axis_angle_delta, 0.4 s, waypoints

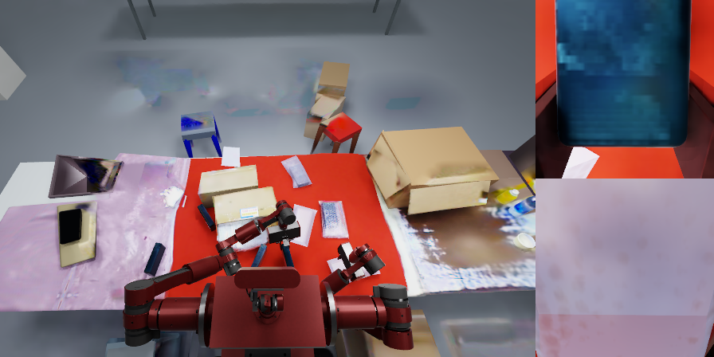R 236 -381 83, 0 1 -100, -96 -27 0, 92. L 346 -90 84, -33 -8 -94, -22 98 0, 34. Camera -90 -1 1381, 55 0 -83, -1 -100 0

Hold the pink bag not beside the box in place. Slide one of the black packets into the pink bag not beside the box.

right position: 0.0 0.0 0.0; gripper: 7.0
left position: -0.7 -3.2 0.9; rotation: -0.53 0.23 0.82 25.4; gripper: 1.0
